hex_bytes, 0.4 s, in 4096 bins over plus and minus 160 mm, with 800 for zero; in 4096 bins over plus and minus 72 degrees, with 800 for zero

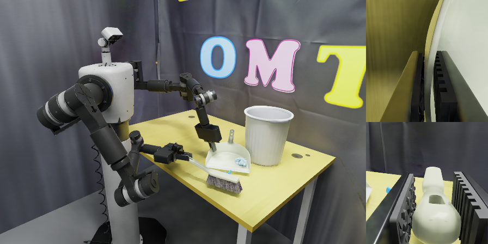R 23 512 939, 87 -8 -49, -49 -1 -87, 22. L 163 559 1113, 32 95 6, 62 -16 -77, 6. Camera 627, 0 34 94, 100 0 0

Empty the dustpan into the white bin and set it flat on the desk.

78573C7D48147CF7F9FFF7698028BA806801809FFF
